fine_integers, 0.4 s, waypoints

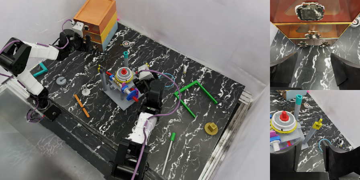R 358 -105 229, 63 75 -18, 76 -55 35, 50. L 405 367 120, 89 24 -38, 27 -96 1, 80. Camera -167 -423 1105, 42 31 -85, 60 -80 1
35846,-10467,22863,-17830,-12760,-17739,5022,40497,36696,12036,-24782,-3486,-16546,7993

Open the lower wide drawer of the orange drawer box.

35086,-12066,22972,-13605,-15417,-17831,4990,40435,36927,11943,-24751,-3448,-16481,8023
